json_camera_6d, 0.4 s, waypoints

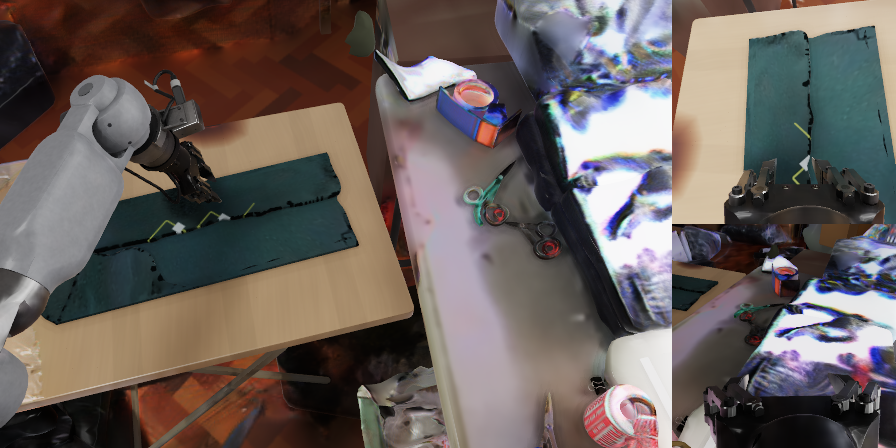R 554 100 774, -41 -29 87, 85 -47 24, 88. L -214 -61 1036, 28 28 92, 29 89 -36, 40. Camera 940, 0 -54 -84
{"right": {"position": [0.554, 0.100, 0.774], "rotation": [-0.341, -0.833, -0.436, 0.846, -0.475, 0.244], "gripper": 0.088}, "left": {"position": [-0.214, -0.061, 1.036], "rotation": [0.916, -0.368, -0.162, 0.293, 0.887, -0.356], "gripper": 0.040}}

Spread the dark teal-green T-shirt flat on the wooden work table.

{"right": {"position": [0.554, 0.100, 0.774], "rotation": [-0.341, -0.833, -0.436, 0.846, -0.475, 0.244], "gripper": 0.088}, "left": {"position": [-0.270, -0.004, 1.051], "rotation": [0.909, -0.385, -0.161, 0.294, 0.865, -0.407], "gripper": 0.040}}
